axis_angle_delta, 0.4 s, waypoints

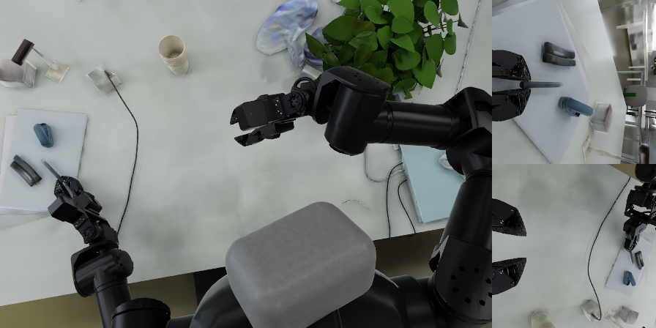R 392 29 255, 9 58 -81, 98 10 18, 30. L 391 546 31, 75 53 -41, 58 -81 1, 9. Camera 156 48 1130, 17 -3 -98, -18 -98 0

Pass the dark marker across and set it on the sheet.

right position: 0.0 0.0 0.0; gripper: 3.0
left position: 0.0 0.0 -0.8; rotation: 0.56 0.50 -0.66 0.8; gripper: 0.0
